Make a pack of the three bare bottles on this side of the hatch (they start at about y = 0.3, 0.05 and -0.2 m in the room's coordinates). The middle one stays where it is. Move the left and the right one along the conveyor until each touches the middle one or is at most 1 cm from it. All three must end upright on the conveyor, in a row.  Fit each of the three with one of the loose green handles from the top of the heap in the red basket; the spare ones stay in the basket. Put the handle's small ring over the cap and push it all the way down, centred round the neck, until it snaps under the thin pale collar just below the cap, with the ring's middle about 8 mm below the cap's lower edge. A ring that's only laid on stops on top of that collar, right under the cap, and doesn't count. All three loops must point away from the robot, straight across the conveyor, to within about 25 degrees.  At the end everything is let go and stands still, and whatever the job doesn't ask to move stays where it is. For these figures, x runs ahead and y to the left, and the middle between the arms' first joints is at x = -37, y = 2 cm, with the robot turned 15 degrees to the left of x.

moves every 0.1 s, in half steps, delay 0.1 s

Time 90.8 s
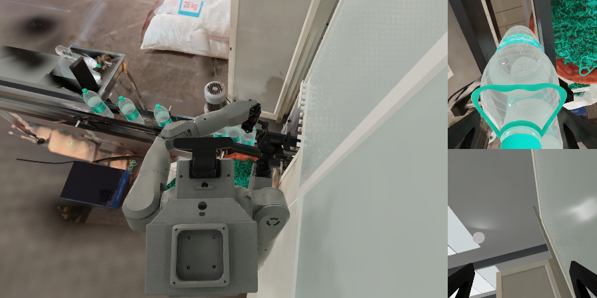C562 R556690373516406530599516497089e531798265 L542793441501600506454506411072e444743391

L555484497e546470507
L555482512e552462509
L544474527
L540474528
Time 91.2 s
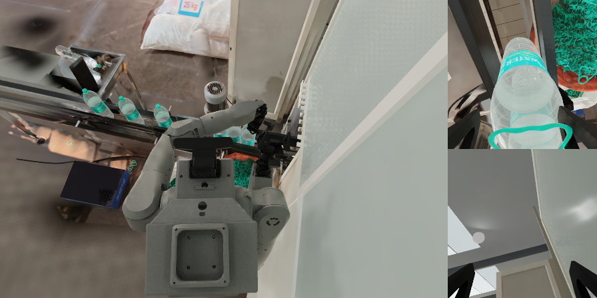C562 R556690373516406530599516497089e531798265 L550793441501600504454504411072e452739391

L530482525
L524488524
L519486526e526470505
L516486532e523468507
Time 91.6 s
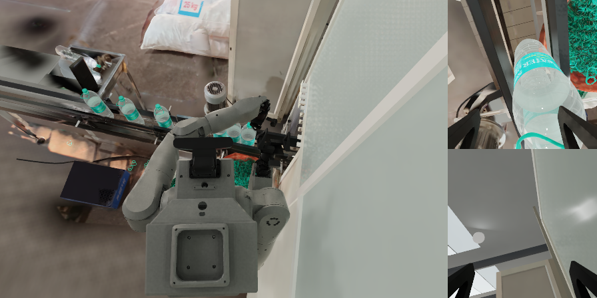C562 R556690373516406530599516497089e531798265 L553792446501600504454504411072e458737391

L509480527
L505482524
L507486512
L506488508
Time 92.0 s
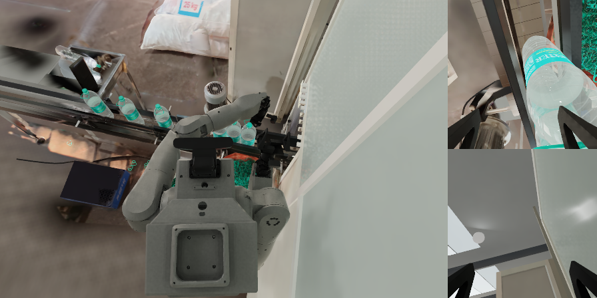C562 R556690373516406530599516497089e531798265 L554792452501600505454505411072e461733392

L513472499
L518456495e501466511
L517430490e495450517
L513406491
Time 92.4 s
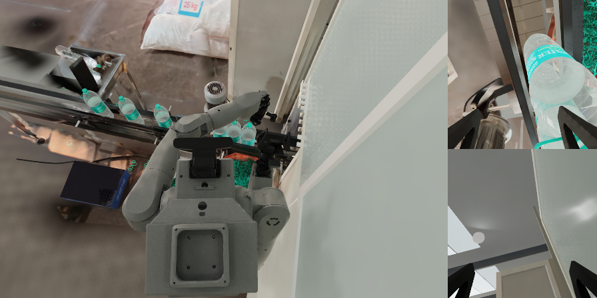C562 R556690373516406530599516497089e531798265 L554789452501600505455505411072e461730393

L510432493
L506468500
L502490499
L503500497
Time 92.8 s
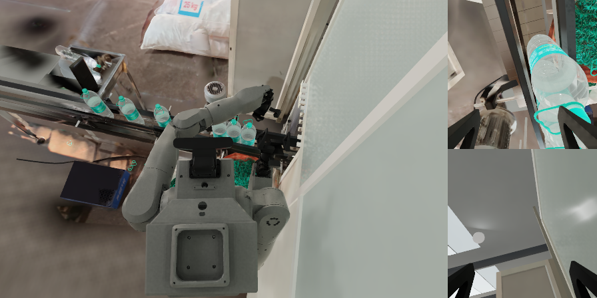C562 R556690373516406530599516497089e531798265 L556777452502600508453508412072e460723395

L505496495
L508494494
L505494495
L505496497
hold
L502498499
hold
L470498502500500500513
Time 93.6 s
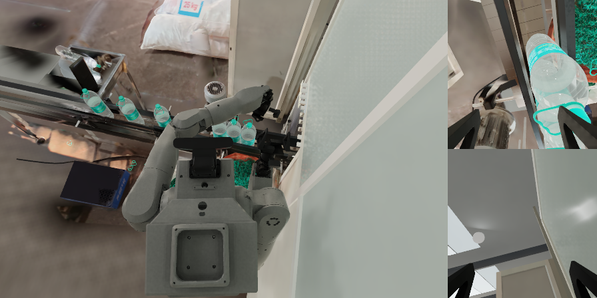C562 R556690373516406530599516497089e531798265 L555778452501600507453507412072e459724395

L440500506500500500513
L426502510500500500507
L417506520
L418504516e421486513
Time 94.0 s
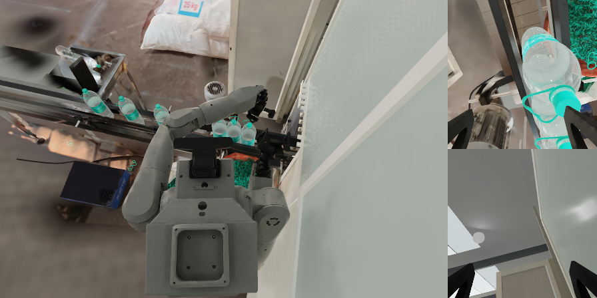C562 R556690373516406530599516497089e531798265 L546777452502600507452507412084e450724397

L429504509e428482511
L457528511
L487546515
L503560505
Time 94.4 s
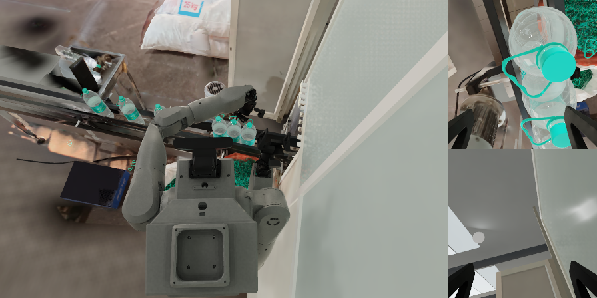C562 R556690373516406530599516497089e531798265 L535781454502600506454506411084e439724398

L508566494
L508542500
L507514512
L507500519
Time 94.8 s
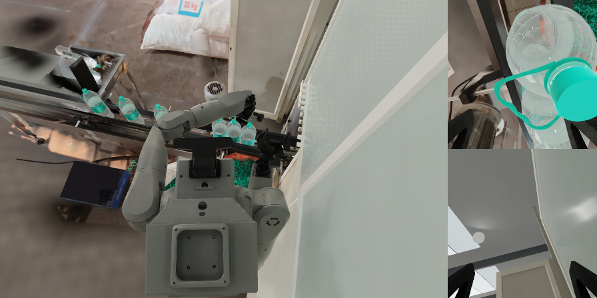C562 R556690373516406530599516497089e531798265 L535791453502600505454505411084e441729397

L509494519
L513494518
L515496519
L513496514
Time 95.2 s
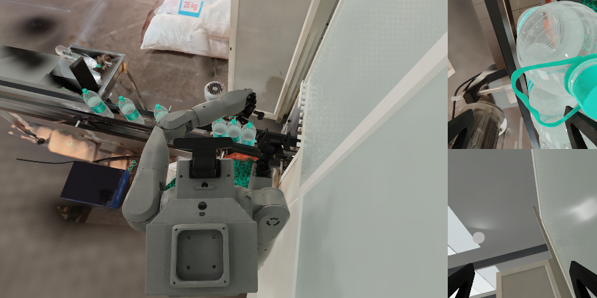C562 R556690373516406530599516497089e531798265 L536791456502600505454505411084e444729396

L509496507
L499480502
L493464502
L493440502
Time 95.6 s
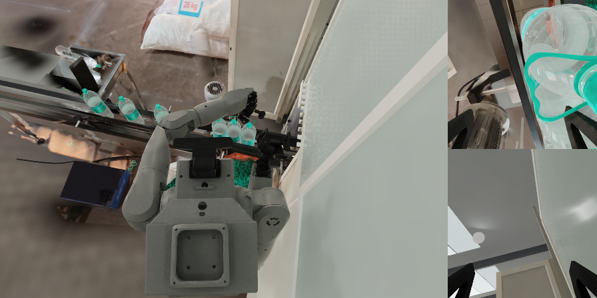C562 R556690373516406530599516497089e531798265 L537790458502600505454505412084e446728396

L494424500
L495448503
L497480503e494478507
Le497490503
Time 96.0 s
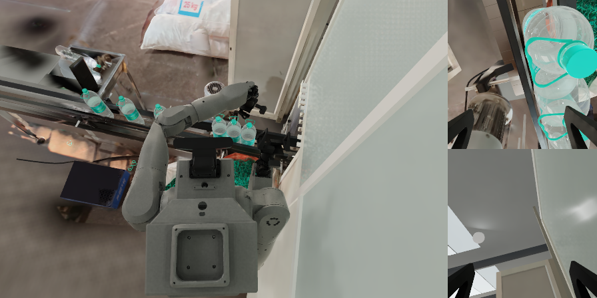C562 R556690373516406530599516497089e531798265 L537778458502600507453507412084e443722398

L496506501
hold
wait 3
L486466484497500495500
L474432466496500493500
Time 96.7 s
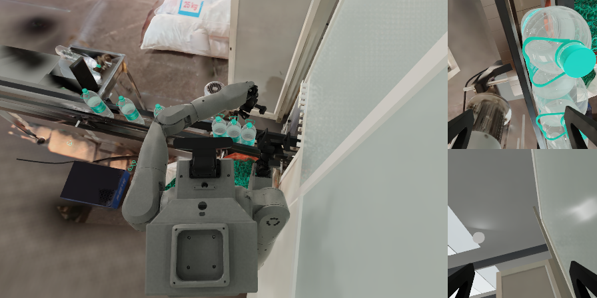C562 R556690373516406530599516497089e531798265 L537778457502600506453506412084e443720399

L453422455493500488500
L438424455494500486500
L426434454491500487500e388468497
L423442455493500488500e392464492
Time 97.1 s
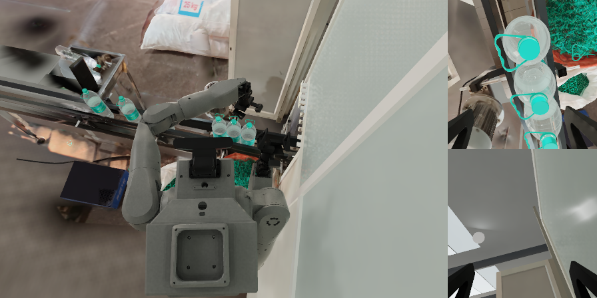C562 R556690373516406530599516497089e531798265 L529763446512599500453506412084e426717399

L431426472495500488505
L436414484495500488505
L461444497498500493500
L483482501e482480499
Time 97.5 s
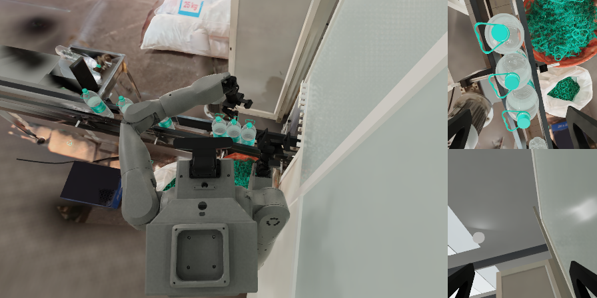C562 R556690373516406530599516497089e531798265 L517750441520598497454507411088e410712397

L499502498e498488501
L504504493
L505498497
L505498497
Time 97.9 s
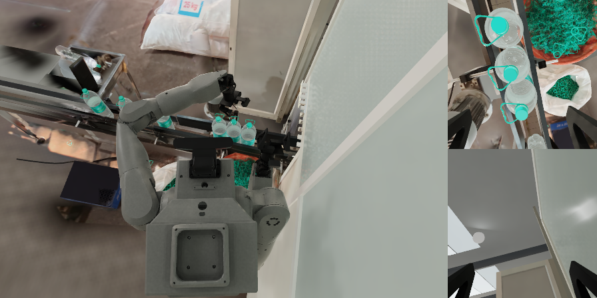C562 R556690373516406530599516497089e531798265 L515749441520598496455506411088e407709397

L505498497
hold
hold
hold
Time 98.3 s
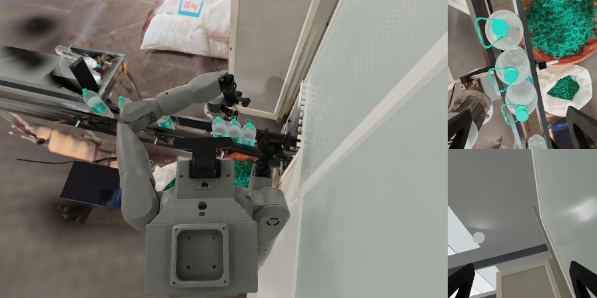C562 R556690373516406530599516497089e531798265 L515749441520598496454506411088e407709397

hold
hold
hold
hold
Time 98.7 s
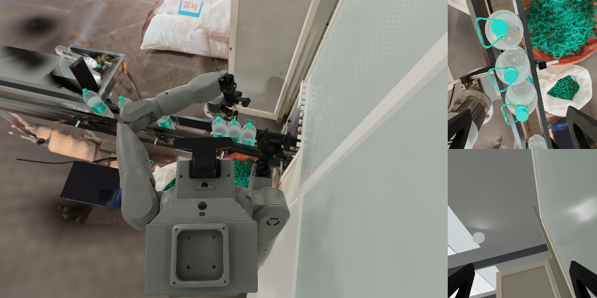C562 R556690373516406530599516497089e531798265 L515749441520598496454506411088e407709397

hold
hold
hold
hold
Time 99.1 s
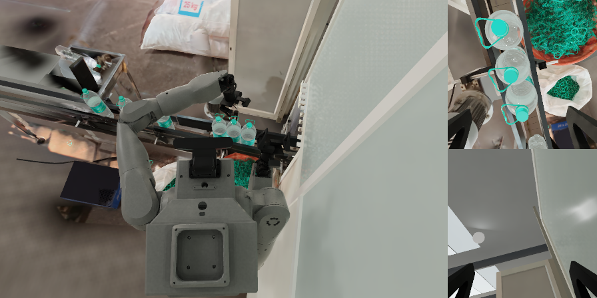C562 R556690373516406530599516497089e531798265 L515749441520598496454506411088e407709397

hold
hold
hold
hold
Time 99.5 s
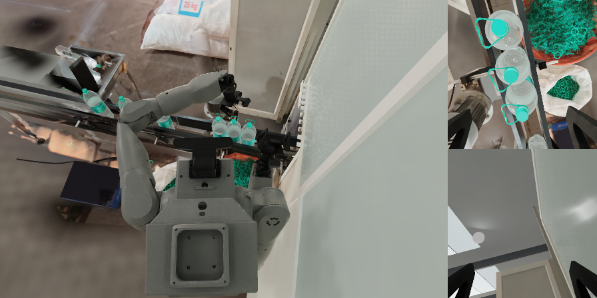C562 R556690373516406530599516497089e531798265 L515749441520598496454506411088e407709397

done
